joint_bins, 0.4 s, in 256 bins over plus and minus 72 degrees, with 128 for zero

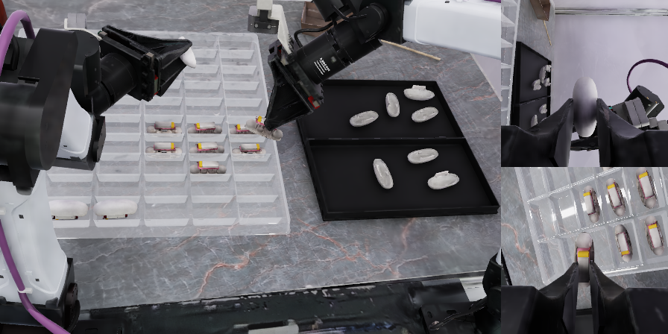R joints 33 106 83 -40 -38 -27, 293 0 130, -4 72 -69, 93 -22 -29, 13. L joints -8 93 27 65 29 -89, 372 135 182, 79 -61 -2, 2 0 100, 22. Camera -266 190 713, 61 -20 -77, -12 -98 16

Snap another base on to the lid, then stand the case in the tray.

120 121 111 153 115 158 0 127 127 128 128 128 128 0
